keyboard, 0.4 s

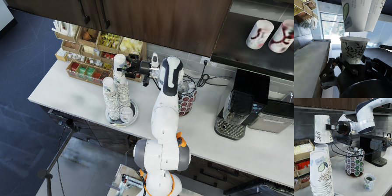R -148 830 723, -99 -11 12, -12 5 -99, 71. Camera 1337, 0 85 52, 100 0 0

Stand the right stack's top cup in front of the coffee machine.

> d47 r9 s11 k5 j7
